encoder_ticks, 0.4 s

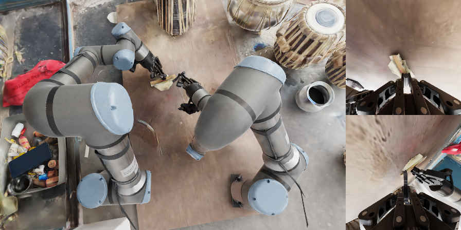R joints -39 -131 -138 61 73 -131, 513 -3 68, 75 47 -46, -16 81 57, 14. L joints -85 -117 -103 -68 61 -85, 532 86 24, -24 -51 -83, 96 0 -27, 16. Camera 82 -3 968, 26 4 -97, 3 -100 -3
1608,554,475,2741,2874,558,14,1081,714,871,1276,2741,1083,16

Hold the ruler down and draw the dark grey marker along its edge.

1606,588,448,2717,2862,728,0,1080,741,847,1300,2736,1094,0
